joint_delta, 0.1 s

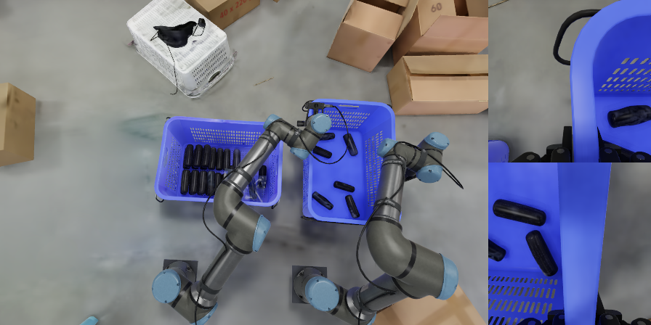R joints -113 -118 -80 -91 87 -22, 475 -668 315, -30 7 -95, -2 -100 -7, 18. L joints -123 -150 -35 -64 100 -31, 750 -286 321, 41 -7 -91, -2 -100 7, 18. Camera 194 1 1549, 27 2 -96, 4 -100 -1

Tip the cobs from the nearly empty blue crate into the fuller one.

R499521511478497496482 L496526494486511492482
